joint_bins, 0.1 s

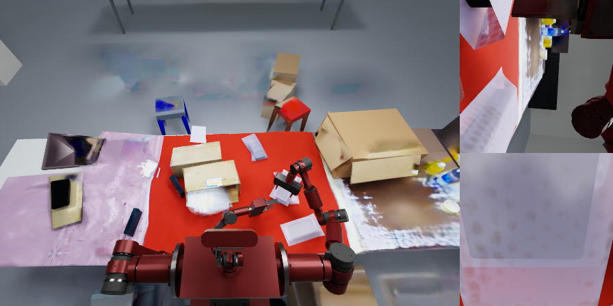R joints 147 -67 -119 -82 45 124 61, 471 -346 84, 0 0 -100, -55 -83 0, 92. L joints -83 -122 139 -81 -31 33 -33, 375 -263 119, 26 -96 -14, 3 -14 99, 75. Camera -90 -1 1381, 55 0 -83, -1 -100 0

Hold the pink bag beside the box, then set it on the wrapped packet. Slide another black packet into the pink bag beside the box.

128 128 129 127 128 129 128 255 128 128 128 128 128 128 128 206
